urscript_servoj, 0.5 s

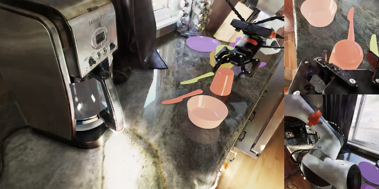R joints -24 8 -10 -137 51 113 35, 426 -100 58, 17 72 -67, 97 -25 -2, 88. Camera 256 542 424, 52 -60 -60, -75 -67 1
servoj([-0.4230, 0.1354, -0.1828, -2.3870, 0.8821, 1.9701, 0.6055])
rq_move(0)

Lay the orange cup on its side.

servoj([-0.4075, 0.1365, -0.1694, -2.4205, 0.9175, 2.0277, 0.5910])
